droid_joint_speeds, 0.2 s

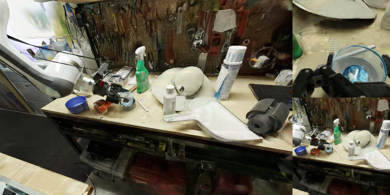R joints -3 13 -22 -137 -117 141 -28, 493 -340 67, 34 -82 -47, -92 -38 0, 80. Camera 66 -585 378, 78 27 -56, 28 -96 -8

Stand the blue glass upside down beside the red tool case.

[0.04, -0.45, -0.03, -0.14, 0.28, 0.00, -0.50, 0.54]
